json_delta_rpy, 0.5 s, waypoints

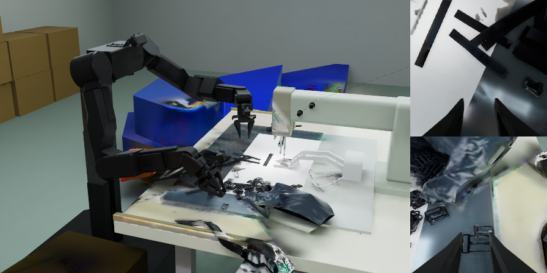R 540 -275 47, 74 -5 -67, 1 -100 8, 34. L 480 243 72, 17 -38 -91, -91 -41 0, 37. Camera 985 -1670 787, -32 88 -34, 94 34 0

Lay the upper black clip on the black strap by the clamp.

{"right": {"position": {"x": 14.8, "y": 170.8, "z": 7.2}, "rotation": {"roll": -0.5, "pitch": -1.2, "yaw": 21.1}, "grip": 0.30}, "left": {"grip": 0.38}}
